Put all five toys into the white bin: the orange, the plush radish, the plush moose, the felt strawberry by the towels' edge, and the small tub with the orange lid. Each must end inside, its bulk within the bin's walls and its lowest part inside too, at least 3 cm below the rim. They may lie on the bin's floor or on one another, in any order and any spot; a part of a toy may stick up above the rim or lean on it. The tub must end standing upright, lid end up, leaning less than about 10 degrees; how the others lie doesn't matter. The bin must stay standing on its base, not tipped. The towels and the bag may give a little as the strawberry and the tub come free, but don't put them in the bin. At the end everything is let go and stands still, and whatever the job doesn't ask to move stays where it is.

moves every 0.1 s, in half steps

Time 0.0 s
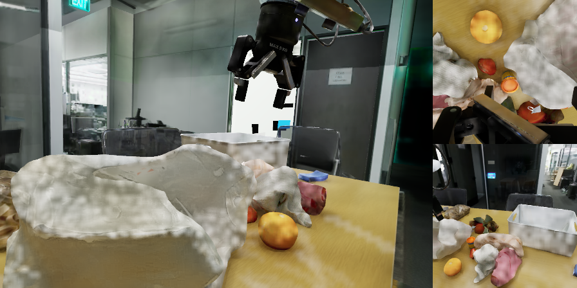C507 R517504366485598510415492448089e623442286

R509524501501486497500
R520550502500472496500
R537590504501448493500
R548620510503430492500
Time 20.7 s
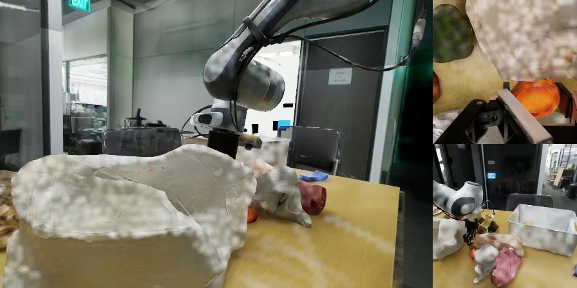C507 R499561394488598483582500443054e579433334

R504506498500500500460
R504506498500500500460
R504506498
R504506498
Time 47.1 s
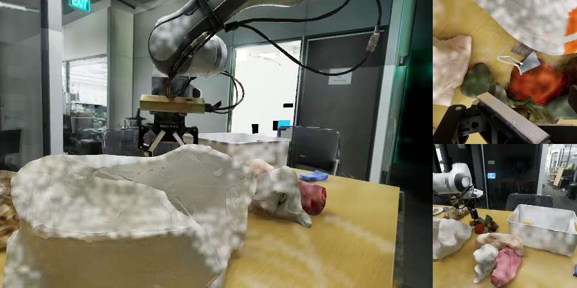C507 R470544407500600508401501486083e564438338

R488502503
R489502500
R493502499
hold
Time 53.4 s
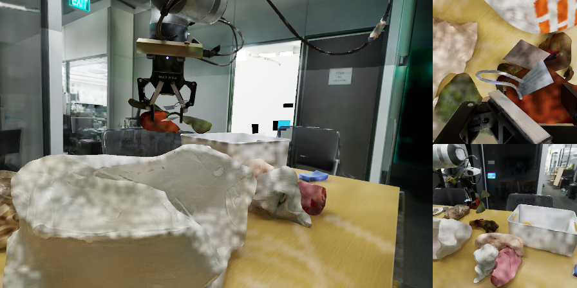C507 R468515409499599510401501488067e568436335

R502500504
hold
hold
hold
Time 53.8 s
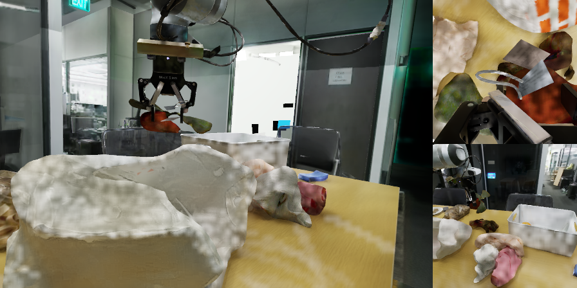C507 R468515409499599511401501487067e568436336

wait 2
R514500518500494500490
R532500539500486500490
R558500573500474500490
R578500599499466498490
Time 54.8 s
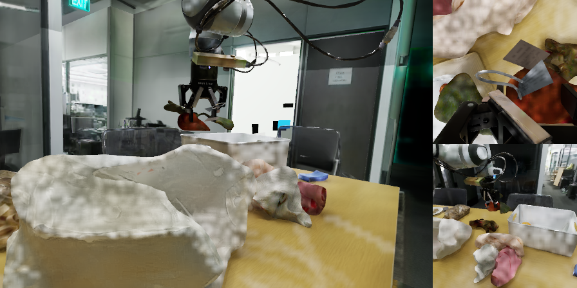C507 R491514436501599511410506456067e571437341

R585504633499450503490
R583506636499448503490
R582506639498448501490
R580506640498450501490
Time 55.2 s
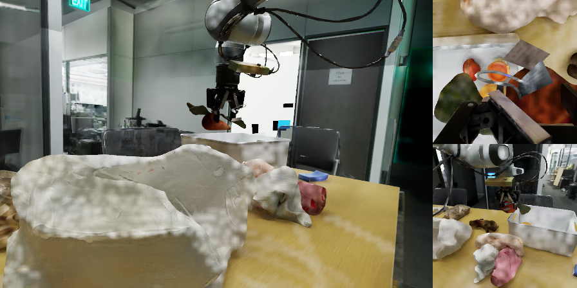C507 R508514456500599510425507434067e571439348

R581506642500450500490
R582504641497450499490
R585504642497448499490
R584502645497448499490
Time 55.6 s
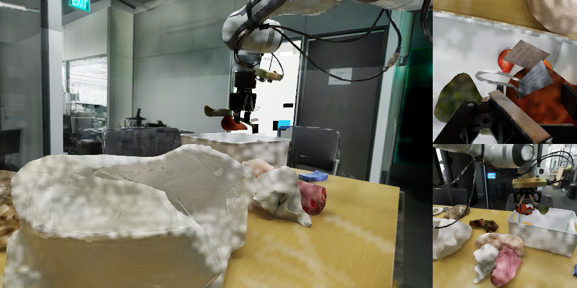C507 R524515477499600510445508417067e570446359

R585502648497448499490
R584504651499450498490
R571530639498452501490
R559556627496456502490
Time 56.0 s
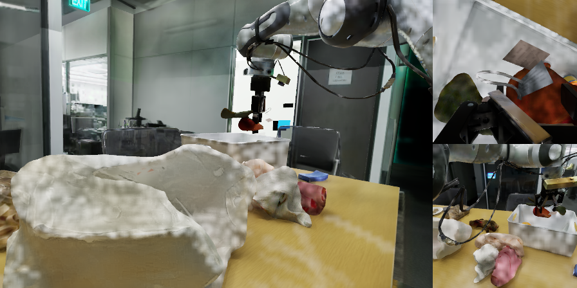C507 R540516496500600508468508405067e571458374

R531594591494470502490
R507620562494484502490
R488634533494492502490
R477632518494496502490
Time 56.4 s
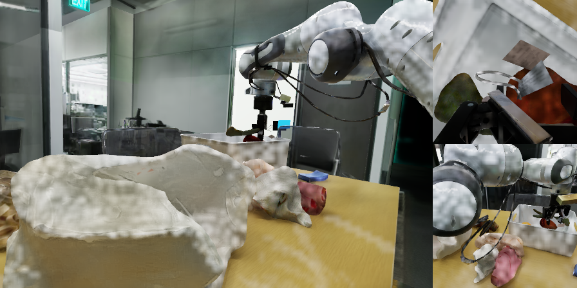C507 R545535503502600502478503402067e571471385

R478626514495500504490
R483622512
R487606510499502507490
R488594507501502506490
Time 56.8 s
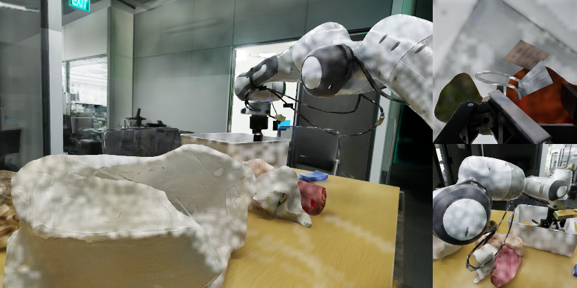C507 R543553504503600499479500402067e570478388

R490572507501502508490
R490556507503502507490
R490532507503502507490
R489516505503502507490
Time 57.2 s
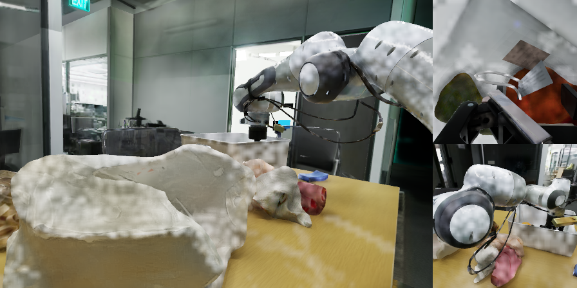C507 R543562504504600498479499402067e569481389

R489504505504502509523
R489500505504502509523
R489500505503502507523
R491502504503502507516
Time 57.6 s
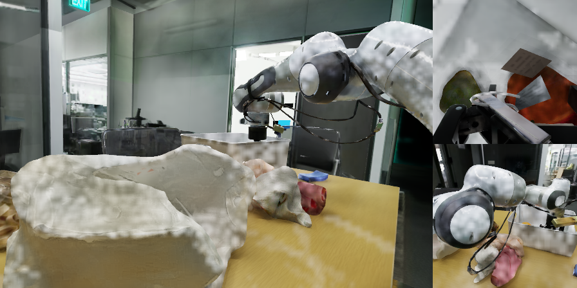C507 R543562505502600499479500402086e569481389

R494502501502502506507
hold
R500498496
R500494496
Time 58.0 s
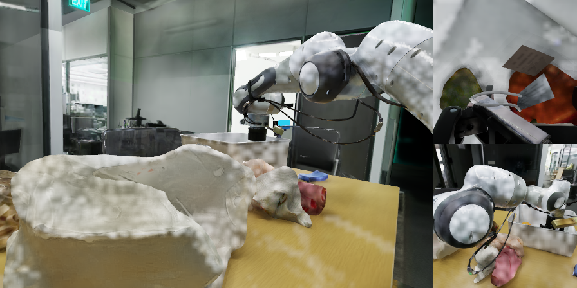C507 R542563505501600500478500402089e569480389

R501492497
R501496497
hold
hold
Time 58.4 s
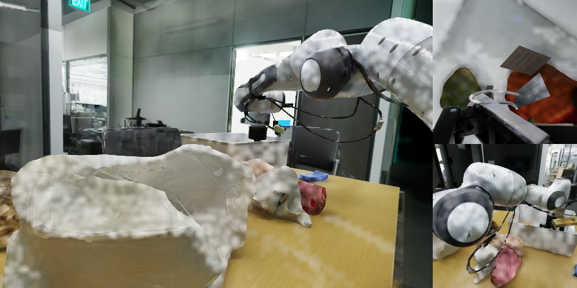C507 R542562504500600500478500402089e570479388

hold
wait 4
R499474503
R499448503503500501500
R500406504505500502500
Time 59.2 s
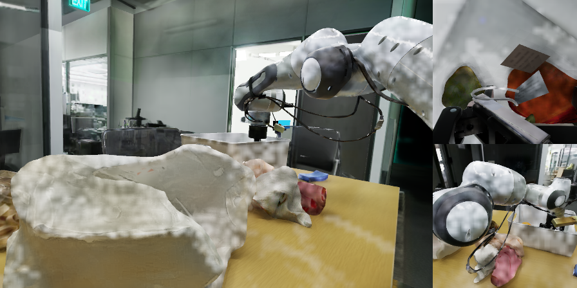C507 R542559505500600501478501402089e570478388

R503374501505500502500
R506342498505500502500
R509326496504500500500
R497322484506498499500
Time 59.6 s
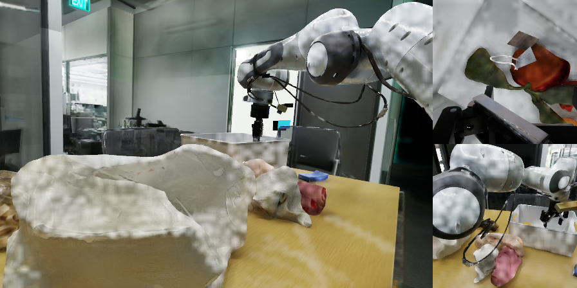C507 R541536506496600506478505403089e571471385

R486328471506496498500
R448380435502482495500
R415426404499466492500
R391476377495458489500
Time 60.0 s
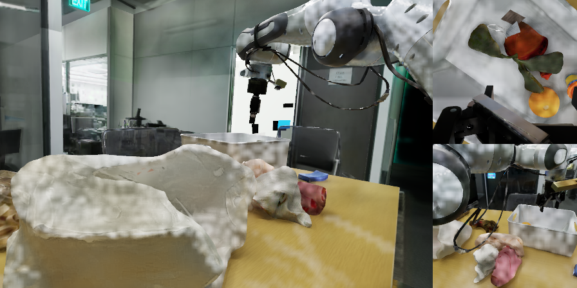C507 R532516499494599509488508401089e571462378

R384504361493454488500
R389516358495454489500
R396518360498456490500
R402516364499456492500
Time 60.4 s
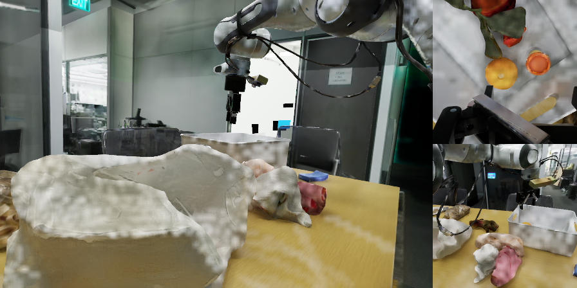C507 R510518478495600505513505401089e566453368

R403512365499456492500
R404510367499456492500
R403510372501456493500
R401510377501456493500
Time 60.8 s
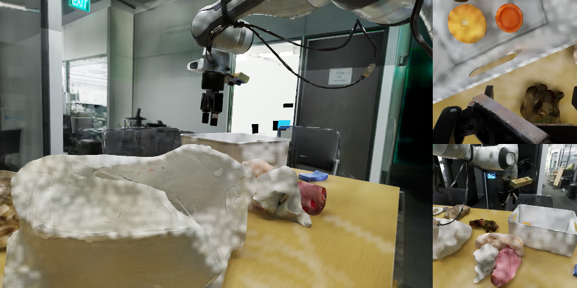C507 R491520457496600501536503407089e563448359

R400510380503456492500
R400510384503456492500
R397510387504456494500
R396512390502456495500
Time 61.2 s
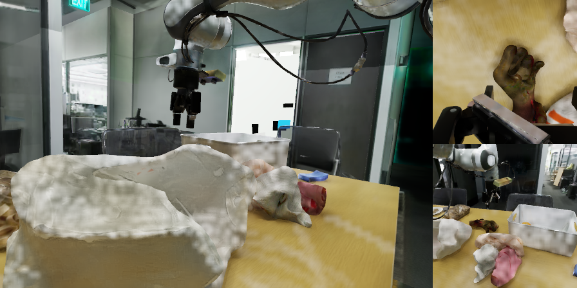C507 R472521436497600499557501418089e560446353

R396514395502456495500
R411542414502462495500
R425572437504470494500
R456604473504482494500
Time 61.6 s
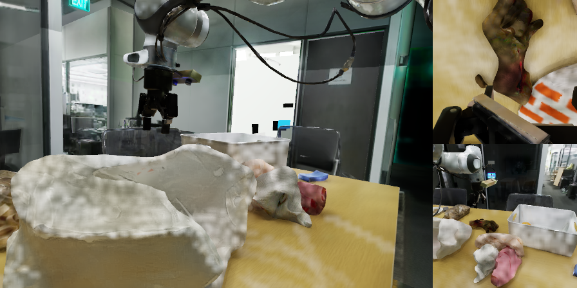C507 R457526419498600498572500431089e555447350

R478624501505492496500
R495608519505496496500
R504584524e487522525
R504546524e493516520
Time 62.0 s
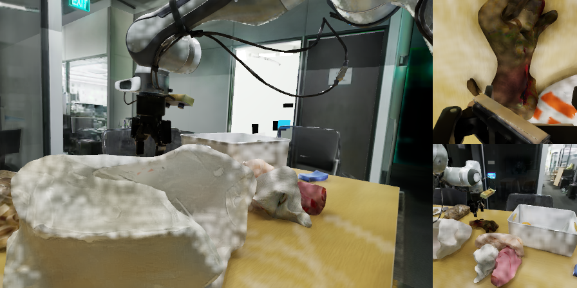C507 R455542417499600498575499434089e552450351

R503518523
R502504521
R502500519
R501500517
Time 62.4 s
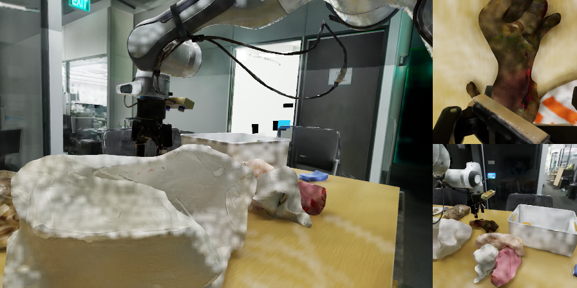C507 R456544418500600499575500434089e553450352

R500500515
R498500512
R497500508
R495500504
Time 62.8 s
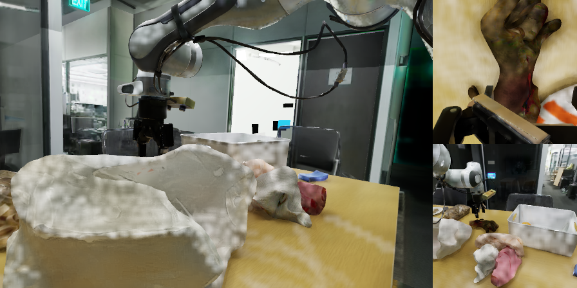C507 R456544420500600500575500434089e553450353

R494502502
R496502502
R496504502
hold
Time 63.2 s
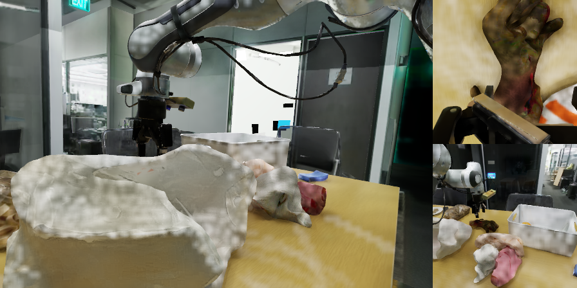C507 R456544420500600500574501433089e552451353

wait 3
R503498497
R503498497
R503498497
R503498497
R503524503
R502552510
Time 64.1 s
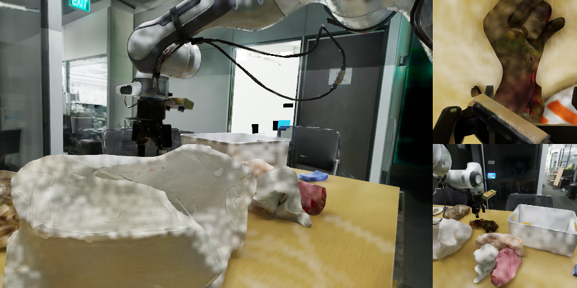C507 R455545420500600500574500433089e552452354

R502580514
R499600522
R500606520
R500602515
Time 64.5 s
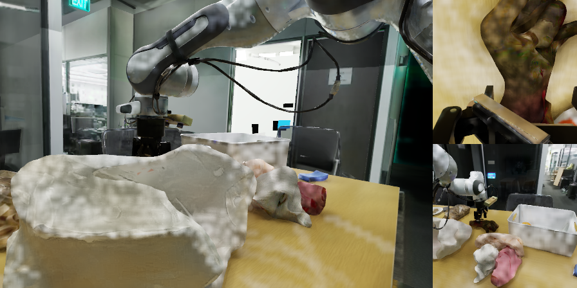C507 R455558422501600499574499433089e549456357

R501584508
R502570506
R502542506
R504520505
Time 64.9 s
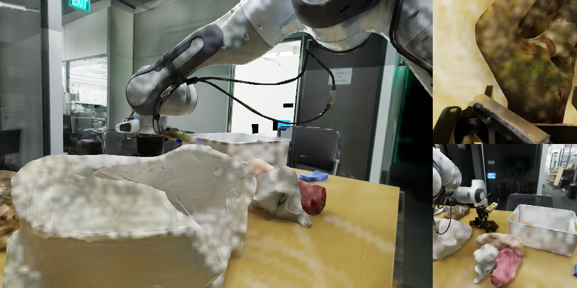C507 R455568422501600499574498433089e546460359

R504506505
R504500505
R504500505503498503460
R504500505503498503460
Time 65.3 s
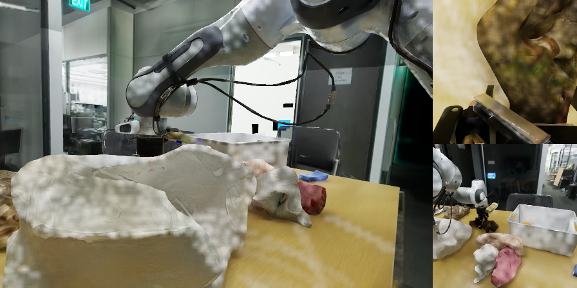C507 R455569423500600499574499433082e546460359

R508502503501498502460
R509500501500498500460
R508498499500498500460
R505496496500498500460
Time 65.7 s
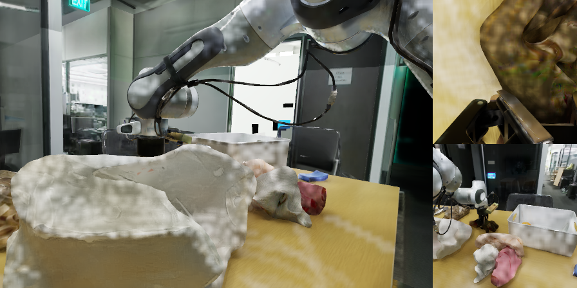C507 R455569424500600500574500433053e547460359

R505498496500498500460
R503498497500498500460
R501498497500498500460
hold
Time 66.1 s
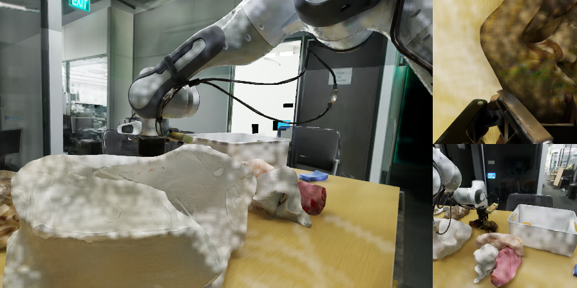C507 R456569423500600500575500433053e547459359

hold
hold
hold
R497476499
R498452501
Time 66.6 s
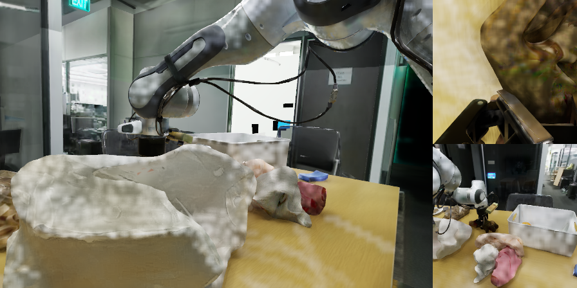C507 R456568423500600501575500434053e547458358

R498418501
R501392497
R502362495
R501342493
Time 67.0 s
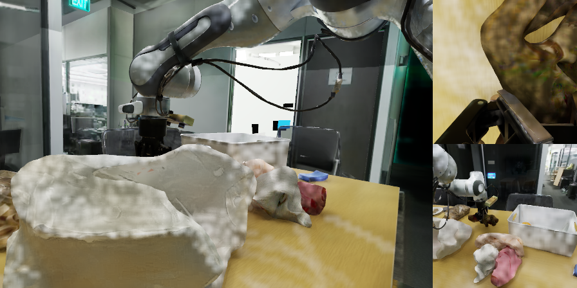C507 R456553424499600502575502434053e550454355

R499332494
R497330493493500499490
R495350493493500499490
R493368494493500499490
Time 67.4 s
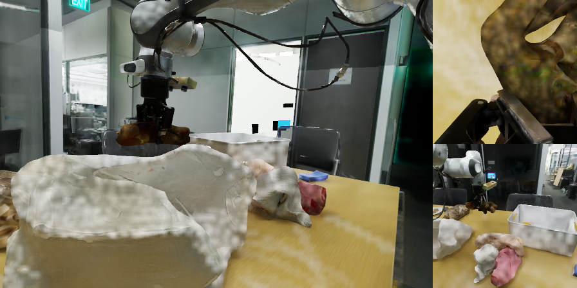C507 R457527424500600503575502434053e554449352

R491404495493500499490
R489432496493502499490
R489464496493502499490
R490486498493502499490
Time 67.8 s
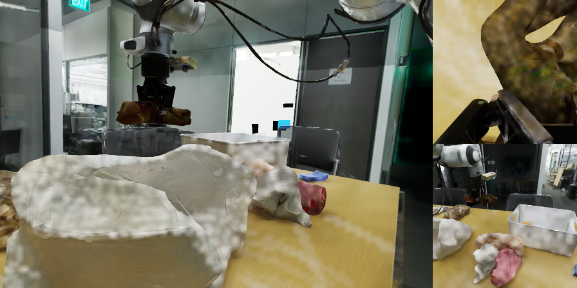C507 R457516423500600503575502434052e554449351

R490498498493500499490
R490504498493500499490
R490504498493500499490
R487502501
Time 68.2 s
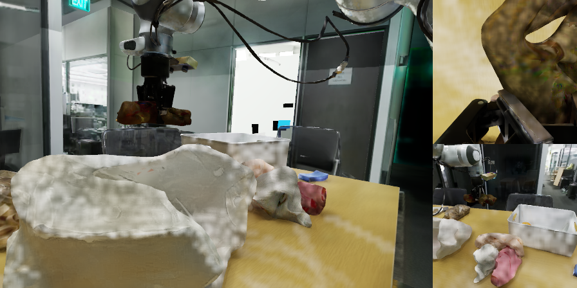C507 R457517423501600501575500434052e554449352

R488498503
R492494506
R495492504
R499494503
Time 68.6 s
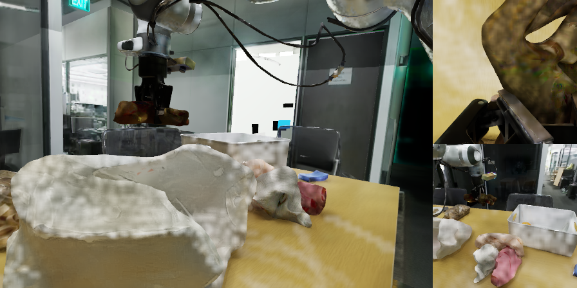C507 R455516423500600500575500434052e552451353

R503496501
hold
R504502498
R504502498
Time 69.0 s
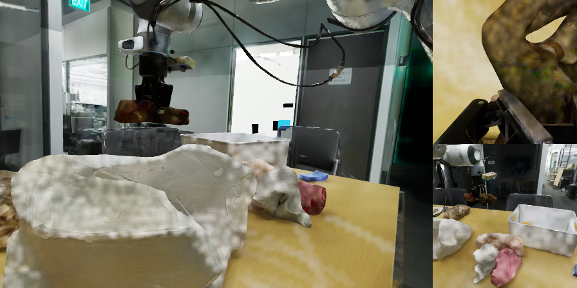C507 R455516423500600500575500434052e552451353

R503502497
R503502497
R503502497
R504502498
R504502498
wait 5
R516496522503502503490
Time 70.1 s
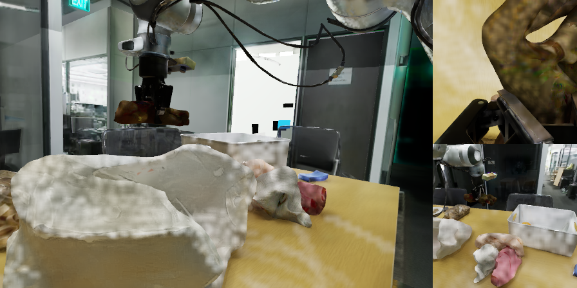C507 R455516423500600499575499434052e553451353

R531498541504502505490
R555498577508502508490
R573498604508500509490
R588498623509500511490
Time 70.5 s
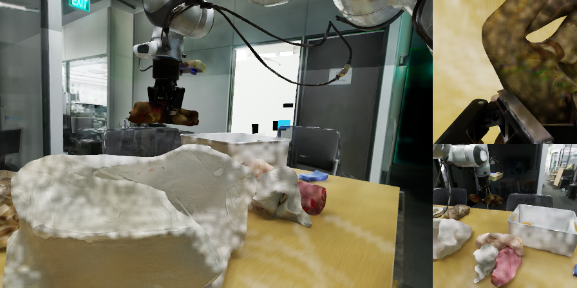C507 R463516435498600502574503433052e556450355

R596498633512500512490
R597500635512500512490
R594500634512500512490
R591500631512500512490
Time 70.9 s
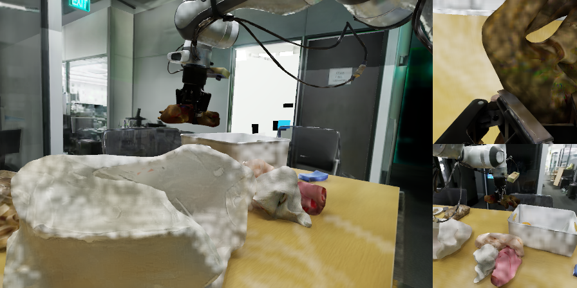C507 R480516456492599507573511433052e562449359

R589500631512500512490
R586500635512500512490
R583502638512500512490
R579504644514500512490
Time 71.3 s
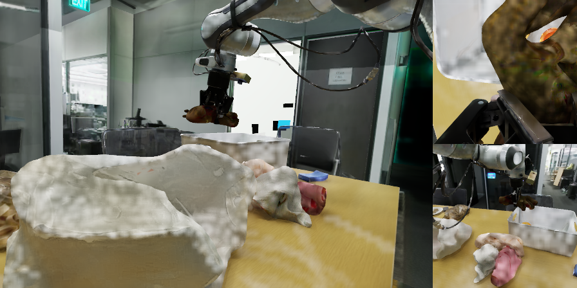C507 R497515475487598512572518433052e568450364

R574506653514500512490
R572506658514498513490
R571506661514498513490
R569512662514498513490
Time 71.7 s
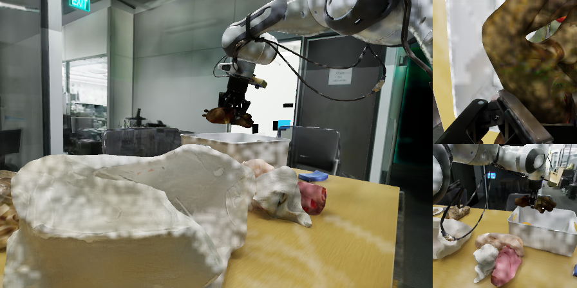C507 R512515495481597518570526434052e572456373

R569520662514500513490
R549556634508500508490
R528590606502498504490
R499620564494496501490
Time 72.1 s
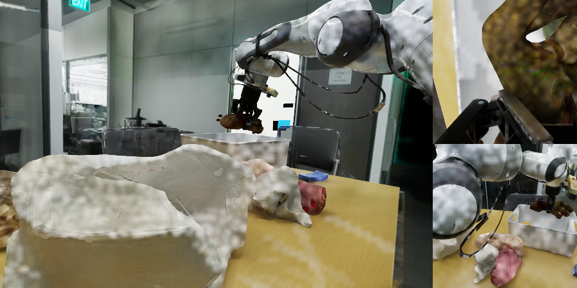C507 R524523513478595521568530434052e574468383

R480636535490496498490
R473636518488496497490
R476630510488498497490
R480608509492498497490e487580530
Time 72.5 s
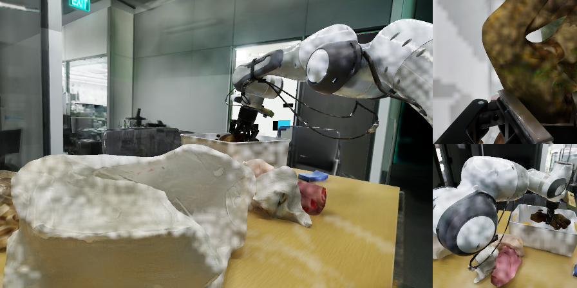C507 R523544514479597514569525432052e573480390

R482594508
R484572509
R491556515
R496536515
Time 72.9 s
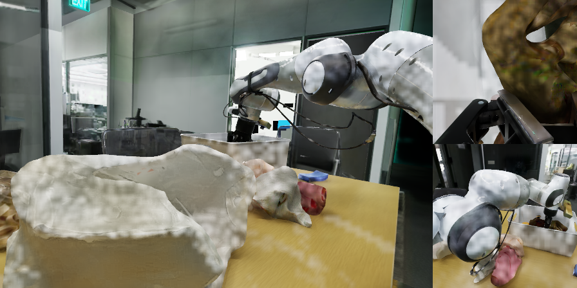C507 R522554514479597511569523432052e572485392

R497522512
R496514511503498497523
R495510509503498497523
R495508509504498498523
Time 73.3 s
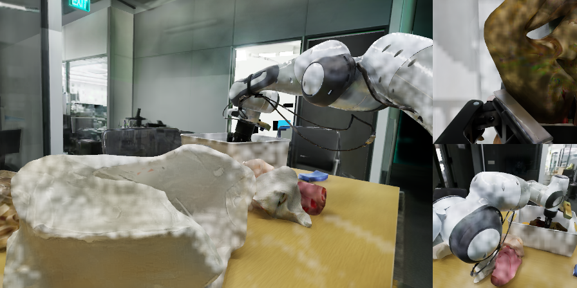C507 R522556514479597512570523432063e572486392

R495508509504500498516
R499506507502500499507
R500504504
hold
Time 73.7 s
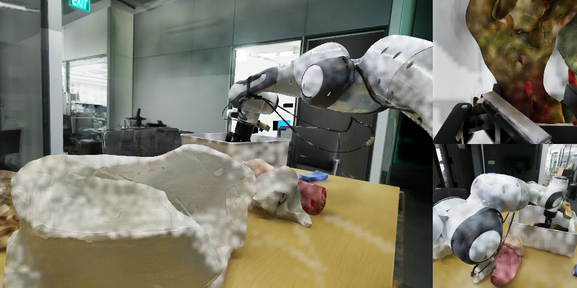C507 R521557516480597513570524433075e571487392

hold
hold
R500498496
R500498496
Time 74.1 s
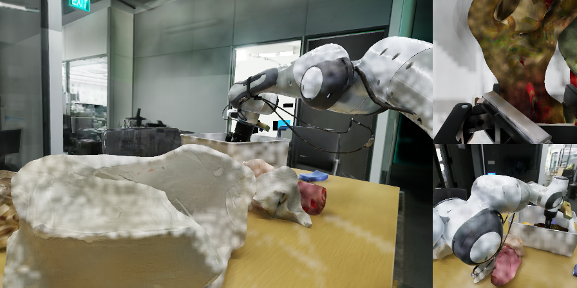C507 R521557516480597513570524433075e571488392

R500498496
R500498496
R500500496
R500500496
R500500496
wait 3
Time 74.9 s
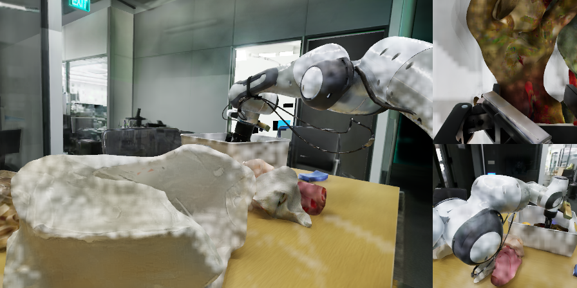C507 R521557516480597513570524433075e571488392

R505478496499502498500
R508456492500502496500
R511424484499502492500
R510400474498502490500
